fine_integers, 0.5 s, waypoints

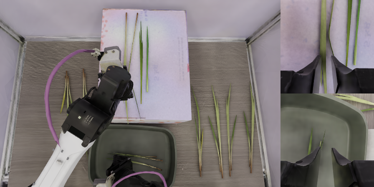R 191 83 81, 32 73 -61, 87 3 49, 20. L 460 36 257, 68 -16 -72, 3 -97 25, 18. Camera 298 -5 851, 21 -2 -98, -1 -100 2
19119,8349,8074,-16107,-20904,-12680,2042,46048,3608,25745,27159,1680,10548,1769

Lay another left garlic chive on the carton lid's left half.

18724,6451,14578,-14189,-22137,-15278,2190,44255,6100,31569,26365,1350,12440,1690
